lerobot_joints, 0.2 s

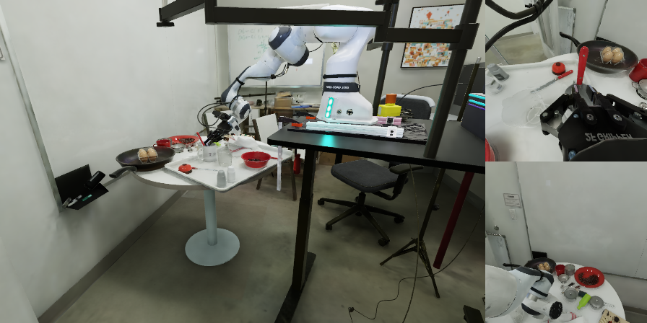R joints -38 85 30 -77 44 139 40, 663 16 108, 31 80 -51, 94 -35 2, 24. Camera -173 1008 473, 49 -80 -35, -86 -52 -1
{"j1.pos": -38.5, "j2.pos": 85.2, "j3.pos": 30.5, "j4.pos": -77.2, "j5.pos": 43.8, "j6.pos": 138.7, "j7.pos": 40.0, "grip.pos": 28}

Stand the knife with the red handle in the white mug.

{"j1.pos": -41.1, "j2.pos": 74.6, "j3.pos": 31.7, "j4.pos": -90.6, "j5.pos": 47.5, "j6.pos": 145.3, "j7.pos": 42.2, "grip.pos": 27}
